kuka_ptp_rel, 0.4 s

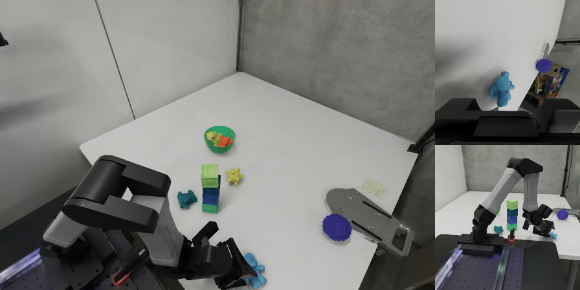R joints -53 132 45 44 -19 -110, 292 -353 56, 68 -34 -65, 60 -26 76, 46. Camera 108 -412 731, 52 51 -69, 70 -71 0

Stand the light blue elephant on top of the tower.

PTP_REL {A1 0.43, A2 1.94, A3 1.82, A4 0.29, A5 0.48, A6 0.42}
GRIP(45.7)
